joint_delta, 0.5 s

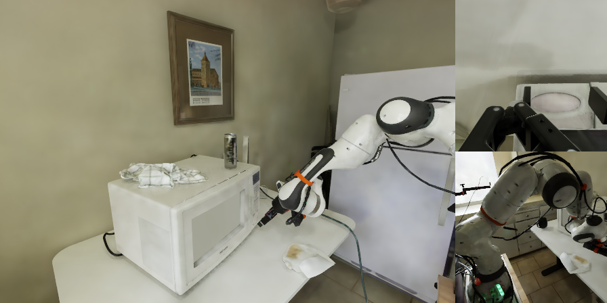R joints -35 49 31 -113 14 194 -49, 722 -80 56, 60 12 -79, -20 98 0, 67. Camera 188 700 608, 68 -70 -23, -72 -70 -1

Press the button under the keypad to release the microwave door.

R526526483539503492502433
